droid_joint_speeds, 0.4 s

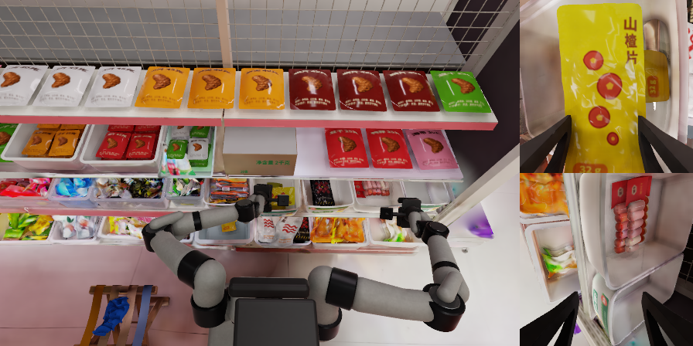R joints -67 100 -77 -94 -1 -16 -23, 383 -508 414, 62 0 -79, 79 0 62, 59. L joints -56 42 -70 -126 3 55 -21, 452 -6 358, 53 -34 -78, -82 1 -57, 60. Camera -156 21 1486, 54 1 -84, 3 -100 1

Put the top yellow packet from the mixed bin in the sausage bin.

[0.00, 0.00, 0.00, 0.00, 0.00, 0.00, 0.00, 0.33, 0.01, -0.32, 0.11, 0.60, 0.09, -0.12, -0.47, 0.40]
